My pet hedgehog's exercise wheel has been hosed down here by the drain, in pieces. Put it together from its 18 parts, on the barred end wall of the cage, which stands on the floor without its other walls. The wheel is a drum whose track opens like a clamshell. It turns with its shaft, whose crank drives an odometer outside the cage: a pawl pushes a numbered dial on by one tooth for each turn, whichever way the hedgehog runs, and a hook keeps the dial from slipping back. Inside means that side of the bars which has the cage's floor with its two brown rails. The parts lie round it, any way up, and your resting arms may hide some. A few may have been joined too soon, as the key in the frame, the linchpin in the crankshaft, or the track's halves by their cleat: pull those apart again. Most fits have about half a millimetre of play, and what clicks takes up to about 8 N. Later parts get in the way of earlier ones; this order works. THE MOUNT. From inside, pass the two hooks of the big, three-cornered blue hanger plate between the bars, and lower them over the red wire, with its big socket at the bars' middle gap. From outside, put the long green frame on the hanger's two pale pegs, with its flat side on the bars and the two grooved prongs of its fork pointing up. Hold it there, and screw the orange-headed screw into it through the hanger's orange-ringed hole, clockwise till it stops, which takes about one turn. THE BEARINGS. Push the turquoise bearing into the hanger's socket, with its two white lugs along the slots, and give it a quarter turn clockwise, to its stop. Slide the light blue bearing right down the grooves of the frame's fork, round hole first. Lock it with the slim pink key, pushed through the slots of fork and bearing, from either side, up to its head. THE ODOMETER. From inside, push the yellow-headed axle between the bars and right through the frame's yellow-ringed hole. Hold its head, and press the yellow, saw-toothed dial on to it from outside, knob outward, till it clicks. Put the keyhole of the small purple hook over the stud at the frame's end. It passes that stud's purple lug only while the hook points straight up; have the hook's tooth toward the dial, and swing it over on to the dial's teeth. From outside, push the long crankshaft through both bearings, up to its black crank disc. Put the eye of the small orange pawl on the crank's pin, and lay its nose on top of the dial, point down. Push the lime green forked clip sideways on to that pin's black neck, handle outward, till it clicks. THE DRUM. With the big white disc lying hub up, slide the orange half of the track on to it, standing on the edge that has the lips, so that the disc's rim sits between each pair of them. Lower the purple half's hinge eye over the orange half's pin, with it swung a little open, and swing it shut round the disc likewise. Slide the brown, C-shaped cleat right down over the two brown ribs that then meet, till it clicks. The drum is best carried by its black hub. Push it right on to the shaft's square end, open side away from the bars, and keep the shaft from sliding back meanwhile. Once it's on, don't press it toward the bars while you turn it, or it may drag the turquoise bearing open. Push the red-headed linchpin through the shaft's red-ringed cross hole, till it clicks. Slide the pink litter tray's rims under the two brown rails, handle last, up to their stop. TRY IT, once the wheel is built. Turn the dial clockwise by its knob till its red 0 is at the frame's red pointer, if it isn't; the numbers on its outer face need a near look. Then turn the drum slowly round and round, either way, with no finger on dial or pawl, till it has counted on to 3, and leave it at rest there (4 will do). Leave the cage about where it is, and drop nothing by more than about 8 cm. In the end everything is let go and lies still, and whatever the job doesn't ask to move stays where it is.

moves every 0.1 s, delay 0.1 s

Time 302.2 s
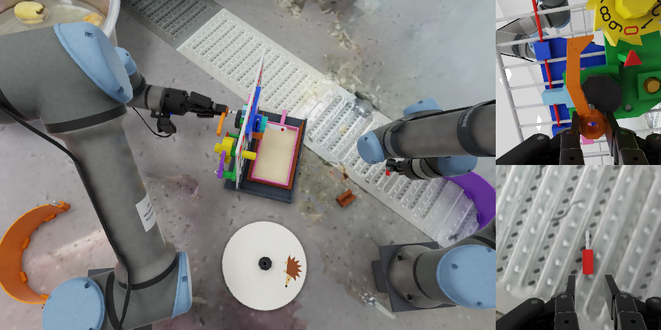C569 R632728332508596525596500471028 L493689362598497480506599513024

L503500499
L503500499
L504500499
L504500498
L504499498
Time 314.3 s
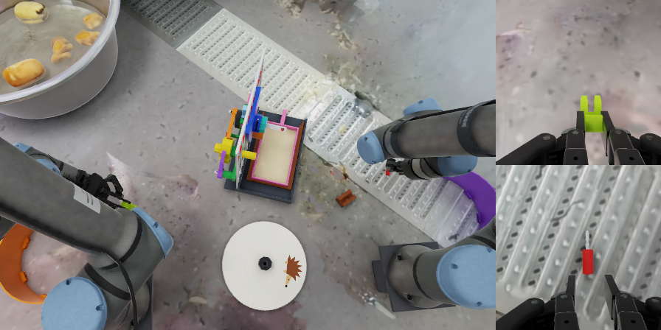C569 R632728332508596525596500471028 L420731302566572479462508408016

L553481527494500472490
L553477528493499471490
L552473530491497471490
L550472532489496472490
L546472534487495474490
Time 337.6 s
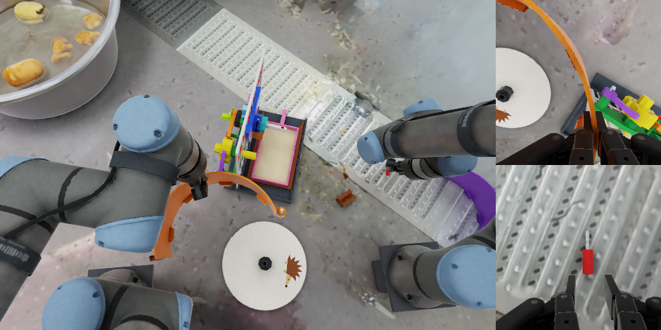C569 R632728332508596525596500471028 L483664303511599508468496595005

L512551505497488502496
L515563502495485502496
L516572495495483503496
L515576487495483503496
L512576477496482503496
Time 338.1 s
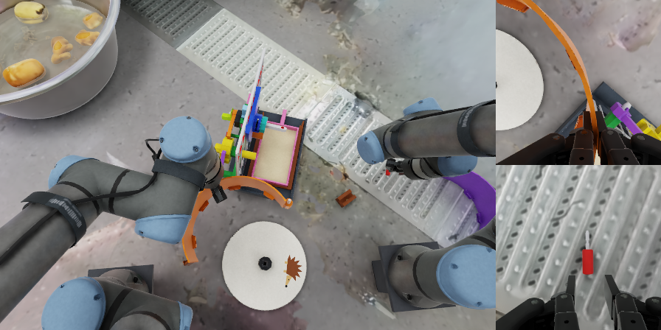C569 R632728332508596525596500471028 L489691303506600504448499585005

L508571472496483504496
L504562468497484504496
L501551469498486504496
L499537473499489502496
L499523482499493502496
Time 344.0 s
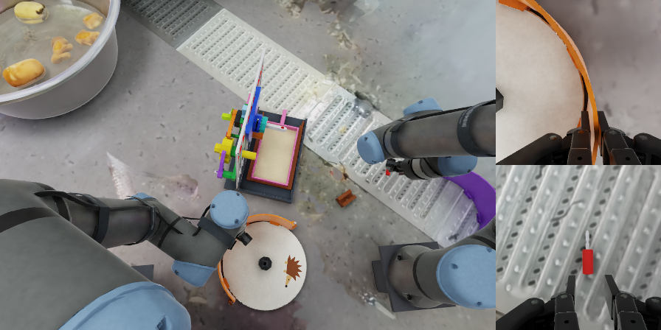C569 R632728332508596525596500471028 L499725282499600500428499569009

L502500498
L502500498
L502500497
L503500497
L502500498
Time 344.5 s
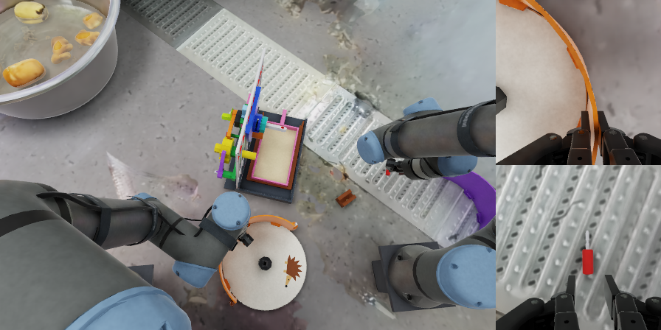C569 R632728332508596525596500471028 L499725281499600500428499569009

hold
hold
hold
L500500499500500500515
L500500499500500500515
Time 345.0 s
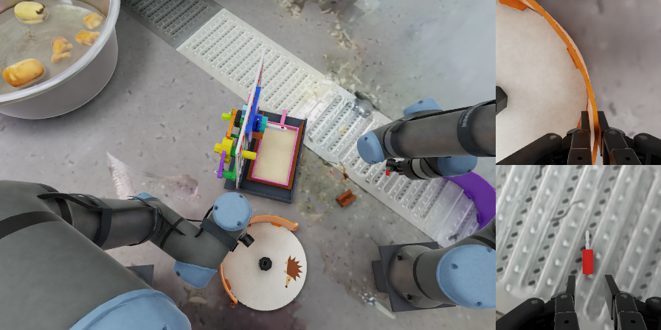C569 R632728332508596525596500471028 L500725281499600500428499569009

L500500499500500500515
hold
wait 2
L500496501
L501485502
L501471502
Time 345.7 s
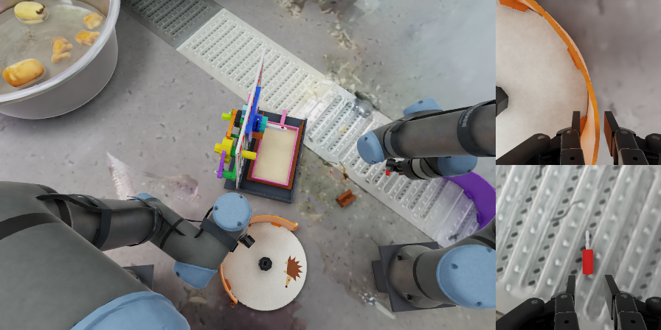C569 R632728332508596525596500471028 L500723281499600500428499569024

L501462502
L500462500
L499473500
L500486500
L500496501
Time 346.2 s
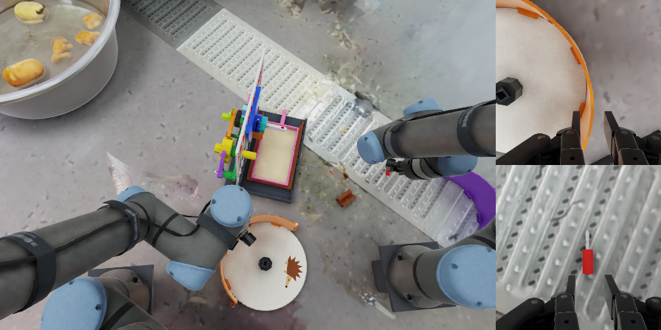C569 R632728332508596525596500471028 L500710280499600500428500569024

hold
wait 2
R501499500
R505498500499498499500
R511497501498496498500
R516495502497493497500
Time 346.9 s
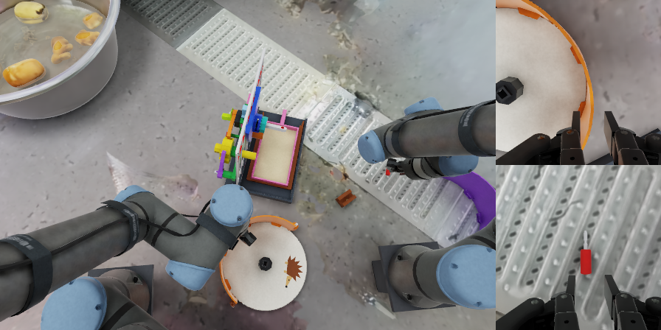C569 R633727332509597524596498473028 L500710281499600500428500569024

R521493503496491496500
R525492502495489496500
R530490502494488496500
R533489499493487496500
R536487498492487496500
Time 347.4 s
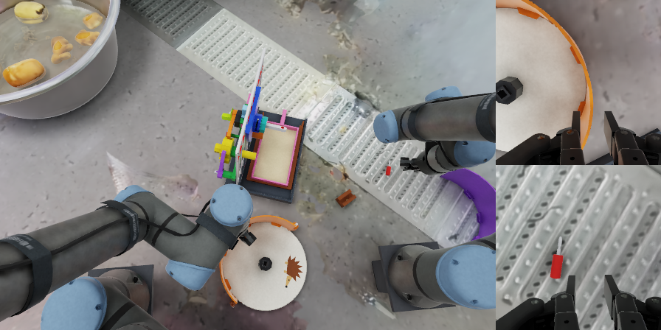C569 R645723333511598518599491490028 L500710281499600500428499569024

R537486496492486497500
R538485495492486498500
R538485492493485499500
R537485491493486499500
R535486490494487500500
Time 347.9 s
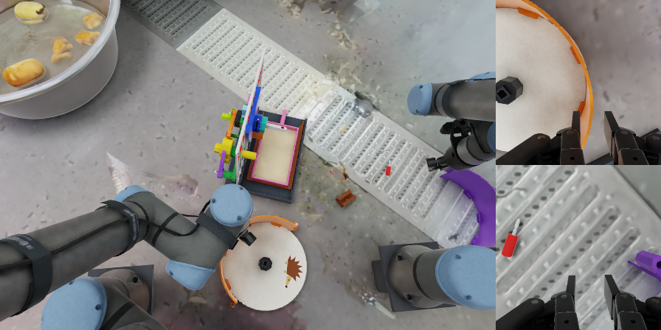C569 R662717330512599509598487514028 L500710281499600500428499569024

R531486491494488500500
R527488490495490501500
R522490491496491500500
R517492493497494501500
R511495496498496500500
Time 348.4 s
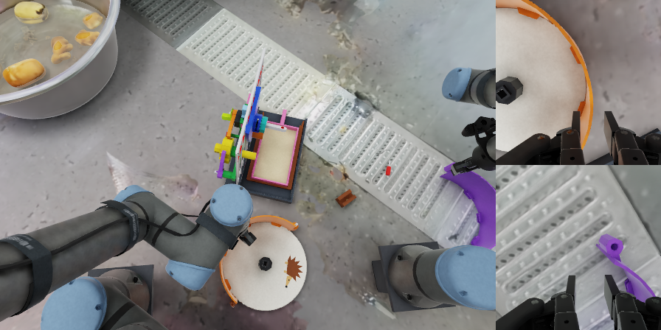C569 R673712326510599503595489530028 L500710281499600500428499569024

R505497498
hold
hold
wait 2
R503500500500499501500
R509501500499496501500
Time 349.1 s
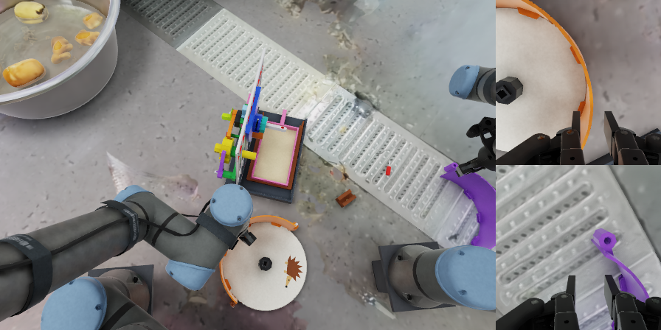C569 R675711326510599503595490531028 L500710281499600500428499569024

R519502498498492502500
R528503496497488503500
R536503493497485505500
R540504491498484505500
R540505489498485505500
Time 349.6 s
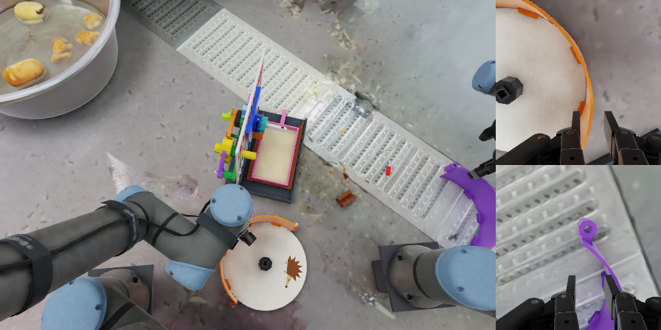C569 R687712324505600501588496548028 L500710281499600500428499569024

R536505488499486504500
R529504489499489504500
R519502492500492502500
R509501496500497501500
R502501499
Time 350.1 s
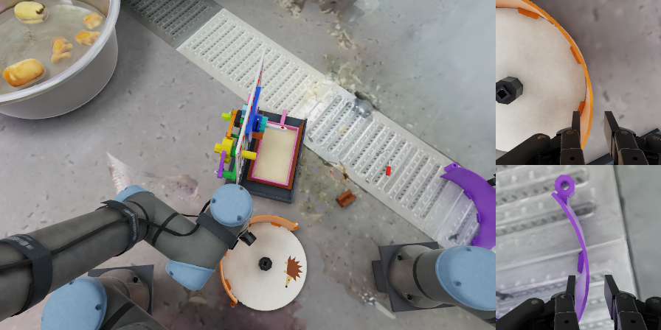C569 R699713320500600500579500561028 L500710281499600500428499569024

hold
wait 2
R499507500
R498512501
R498517500500499500500
R497517500
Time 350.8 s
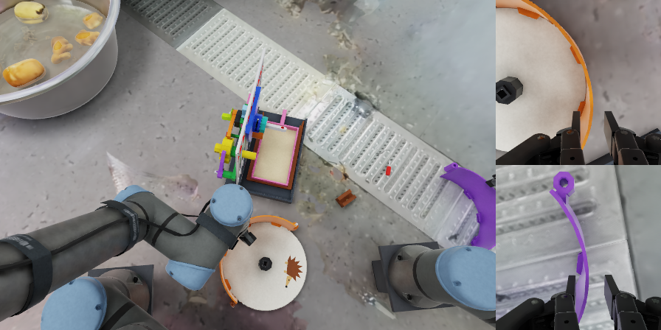C569 R699716320500600500579500561028 L500710281499600500428499569024

R498515499
R499513500
R500511500
R500512500
R500511500
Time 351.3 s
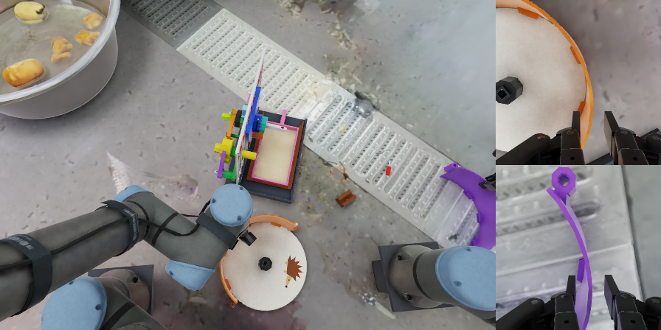C569 R698722320500600500579499562028 L500710281499600500428499569024

R500511499
R499507499
R499504499
hold
R500501499500500500471
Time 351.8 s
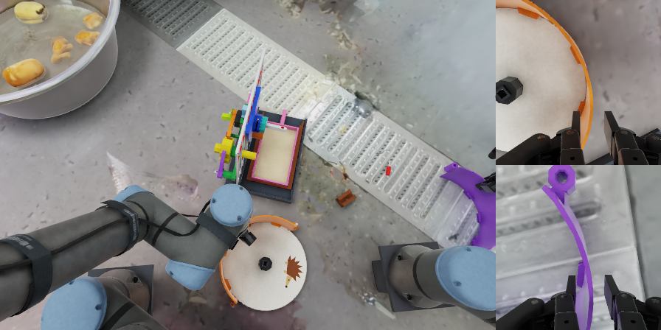C569 R698725320500600500579500562028 L500710281499600500428499569024

R500500499500500500471
R500500499500500500472
R500500500500500500486
R500500500500500500495
R500500500500500500495
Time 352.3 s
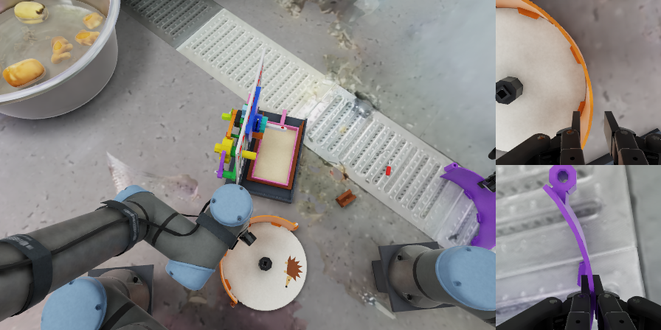C569 R698725320500600500579500562005 L500710281499600500428499569024

R500500500500500500495
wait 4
R500495500
R500490500
R500485500
R500485501
R501485501
R501485501
R501490501
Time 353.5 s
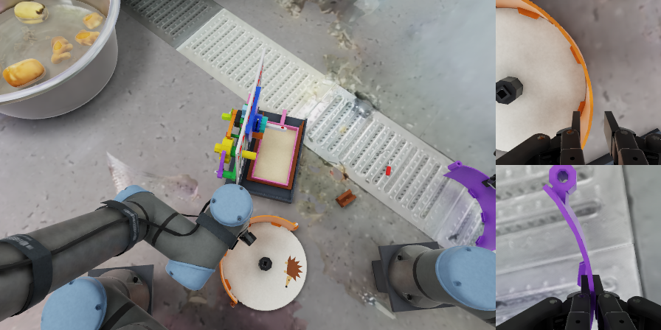C569 R698719320500600500579500562005 L500710281499600500428499569024

R500495501
hold
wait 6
L491499501
L471498502
L447497501
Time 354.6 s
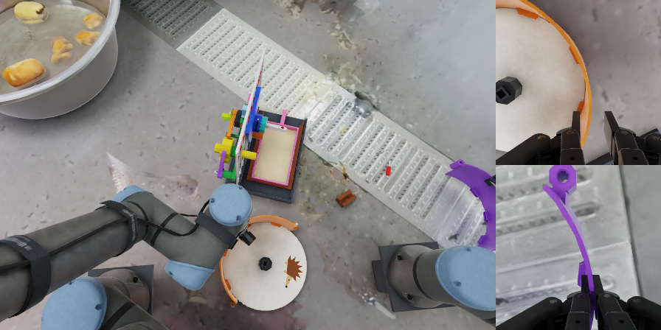C569 R698718320500600500579500562005 L496709281499600500428499569024

L436499496
L441502492
L460504491
L481503495
L495501498
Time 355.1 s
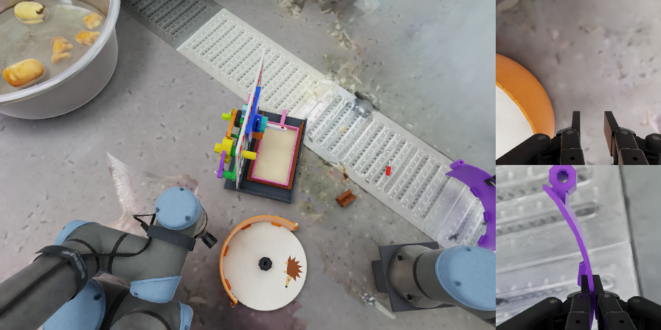C569 R698718320500600500579500562005 L475710279500600500428499569024

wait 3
R499499502
R497497506500502500495
R494494512501504499495
R489491518502507499495
R485489524503509498495
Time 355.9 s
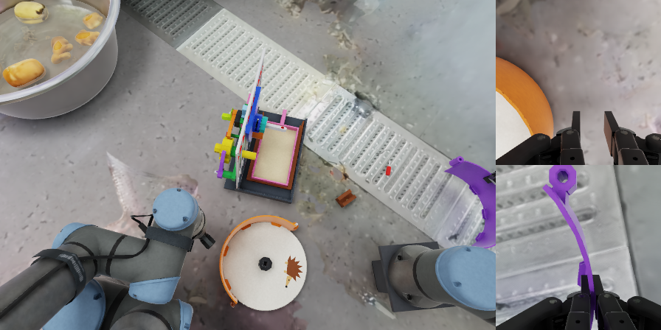C569 R696716324501600501581498558005 L475710279499600500428499569024

R480487529503512499495
R477485533503513499495
R473482535504515499495
R469481537505515499495
R465480537506516499495
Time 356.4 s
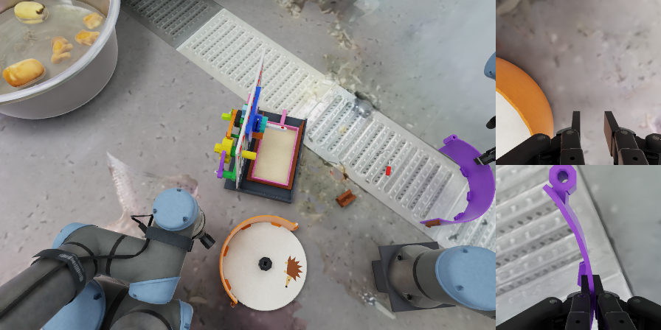C569 R685709338504600507592494540005 L475710279499600500428499569024

R462480536506517500495
R459478536506517501495
R457479533506517502495
R457479531506516503495
R457479528506516503495
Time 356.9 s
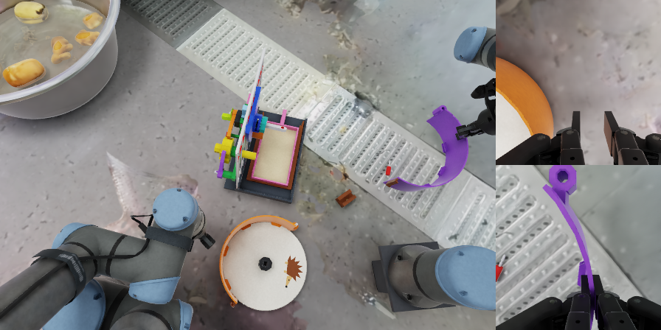C569 R667699354505599515599493514005 L475710279499600500428499569024

R458480524506515504495
R459481521505514504495
R463484517505513504495
R467486514504511504495
R474488511503509503495
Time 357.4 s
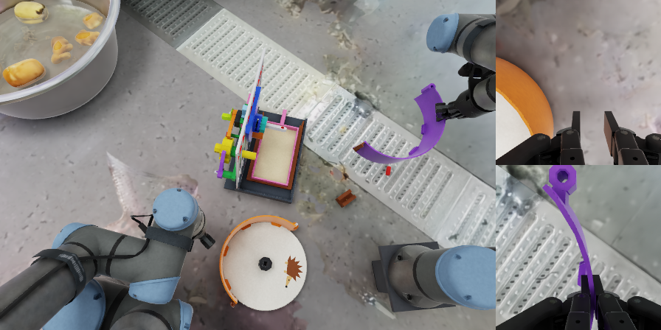C569 R649691363503597523600499492005 L475710279499600500428499569024

R481491507502506503495
R488495505501504501495
R495498502
hold
hold
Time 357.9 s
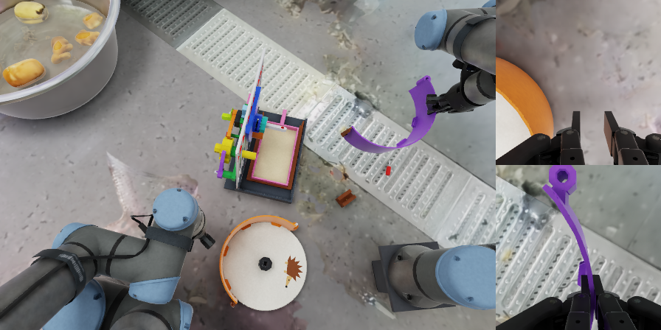C569 R644689365502597524599501486005 L475710279499600500428499569024

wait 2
R491502497499499501495
R465505491497498504495
R429509480493495508495
R400511465488493510495
R388512449485492510495
R389511433483492508495
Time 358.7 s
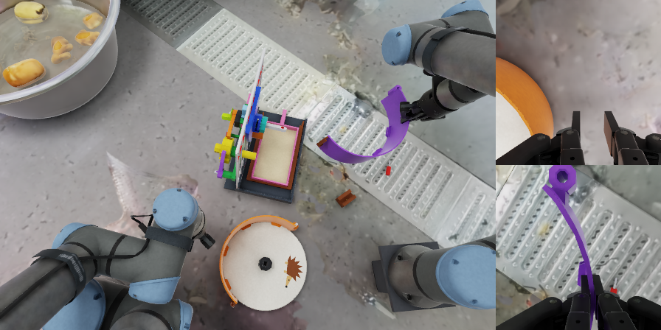C569 R613693354491599511599510493005 L475710279499600500428499569024

R402509424482493505495
R421506424483493502495
R444504435486495500495
R467502456491497500495
R486500479496499500495
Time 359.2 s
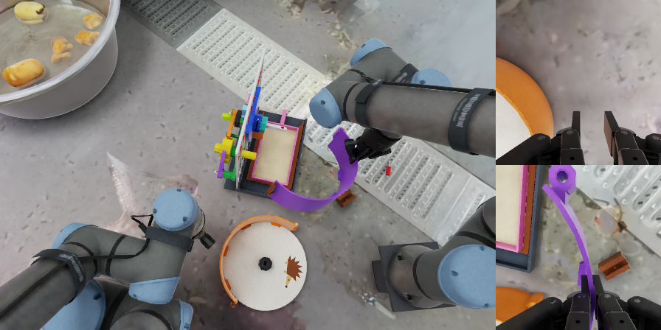C569 R581696323487598487599513499005 L475710279499600500428499569024

R496500494
hold
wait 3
R496500494498499500495
R486500475495498499495
R474500448490497497495
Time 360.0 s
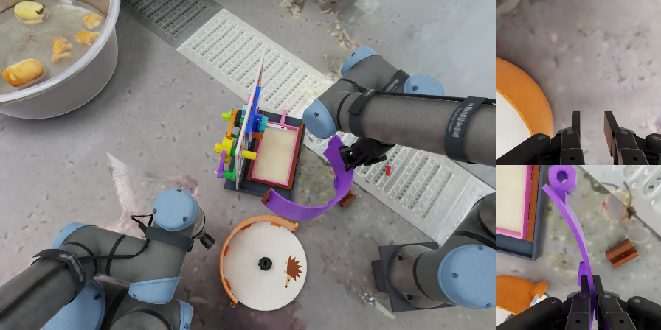C569 R578696320487598484599513500005 L475710279499600500428499569024

R469500423486495494495
R473497408484494491495
R484495401483494488495
R496493405485494486495
R506492416488495486495
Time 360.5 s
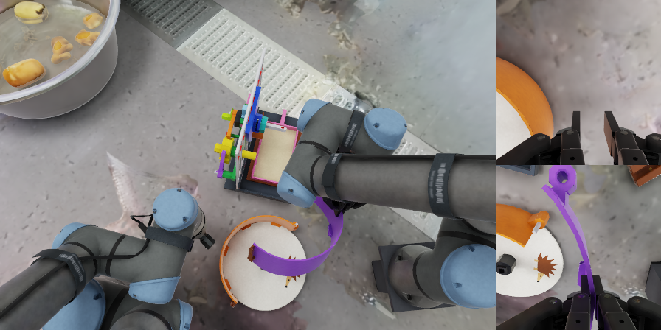C569 R569695281504592462600499506005 L475710279499600500428499569024

R511492436492495487495
R510494459495497491495
R505497482498498496495
R501499495
hold
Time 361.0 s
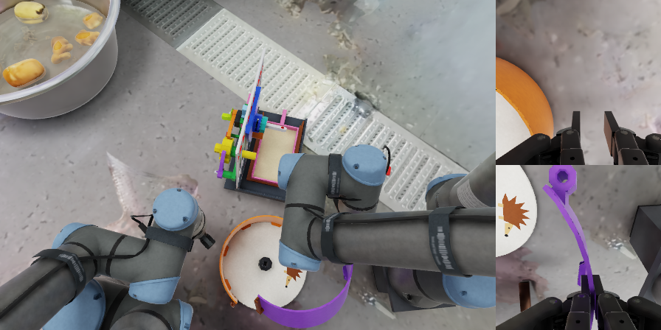C569 R572693263517588456598487512005 L475710279499600500428499569024

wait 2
R500504500502499500495
R500513501507496500495
R499526502514492502495
R495534503520489505495
R488537503524488509495
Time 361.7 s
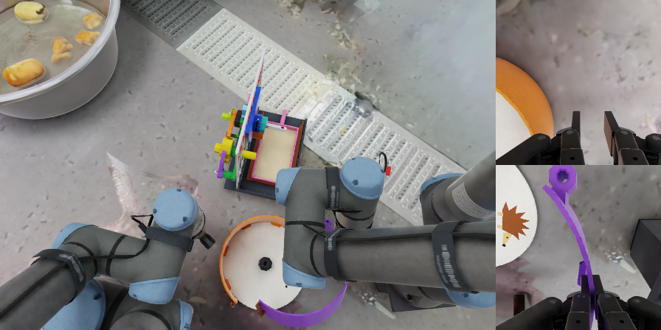C569 R572700264517594470598488518005 L475710279499600500428499569024

R481534503523488512495
R477528501520490514495
R477520499515492513495
R484511498509496510495
R492505499504498505495
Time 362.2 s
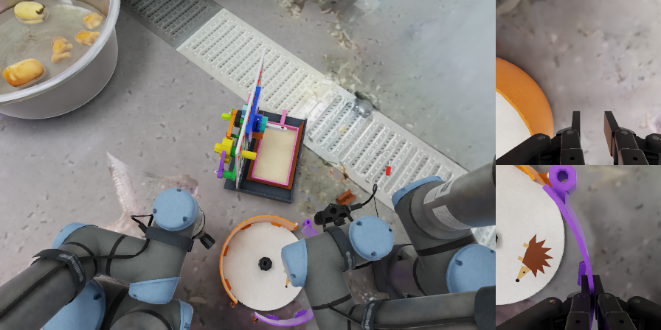C569 R563712264501600500595499530005 L475710279499600500428499569024

hold
hold
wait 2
R499502501
R499503501
R498504502
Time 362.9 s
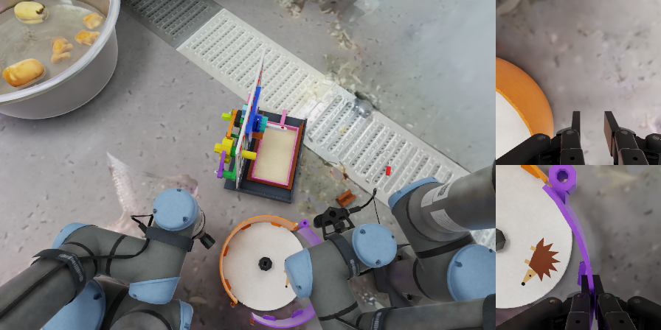C569 R562712264500600500595500530005 L475710279499600500428499569024

R498503501
R498503501
R498503501500499500495
R498503501
R497502501
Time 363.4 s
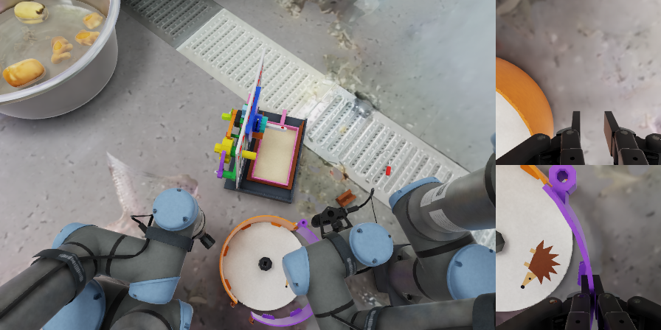C569 R562714265500600500595500531005 L475710279499600500428499569024

R498502501
R498502501
R499502501
R498502501
R498502501
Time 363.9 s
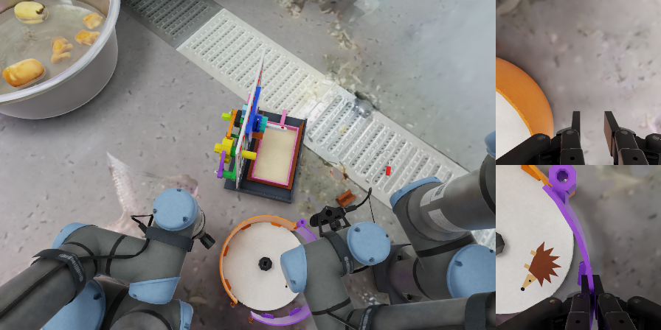C569 R561715265500600500595500531005 L475710279499600500428499569024

R498503501
R498503501499499500495
R498503501
R498501500
hold
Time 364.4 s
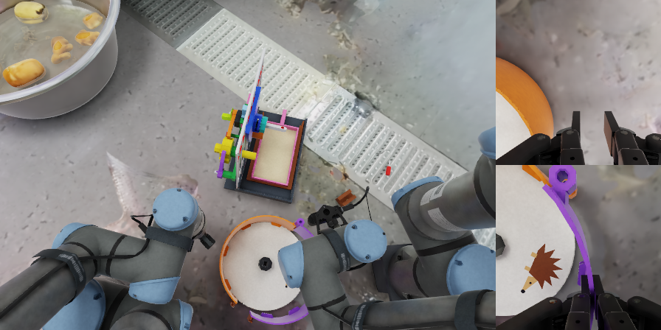C569 R560716266500600500595500532005 L475710279499600500428499569024

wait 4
R500500501
R500501501
R500502501
R499503500
R500504500
R500504500
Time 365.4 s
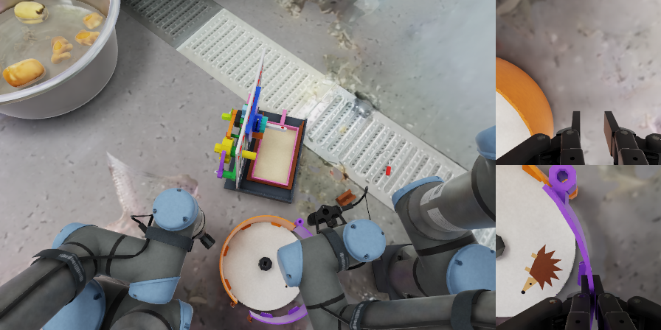C569 R560716266500600500595500532005 L475710279499600500428499569024

R500504500
R500503500
R500503500
R500503500
R501503500
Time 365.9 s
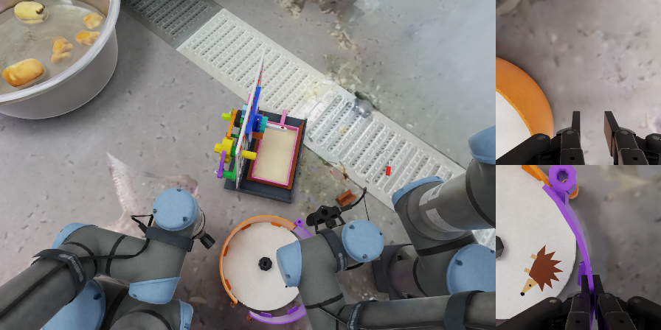C569 R560718266500600500595501532005 L475710279499600500428499569024

R501505500
R501506500
R501507500
R501505500
R501505500
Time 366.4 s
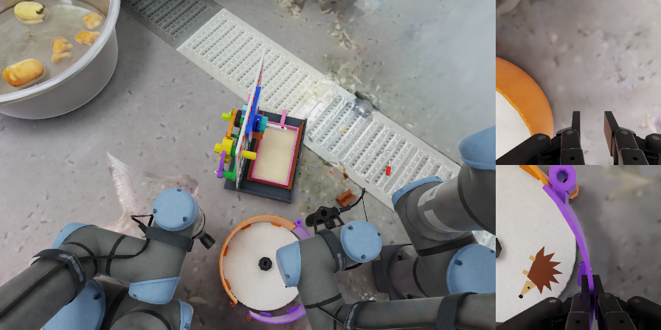C569 R560720266500600499595501532005 L475710279499600500428499569024

R500504500
R500505501
R500504501
R500504500
R500503500
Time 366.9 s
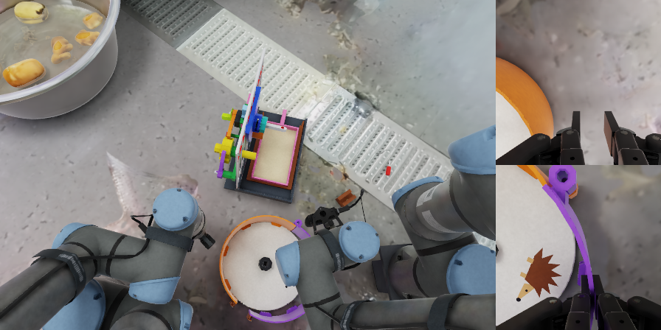C569 R560722266500600500595500532005 L475710279499600500428499569024

R501502500
R501502500
R501503500
R500503500
R500503501
